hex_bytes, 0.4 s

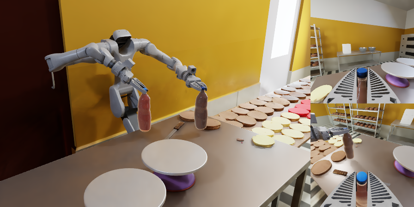R -63 506 1614, 77 61 -18, -23 0 -97, 29. L 296 506 1643, 32 9 -94, -95 0 -32, 28. Camera 812, 0 34 94, 100 0 0

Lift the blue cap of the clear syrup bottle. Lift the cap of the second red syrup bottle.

7DC85C7D77F07F6810FFF8058747F67CF7FC806FFF
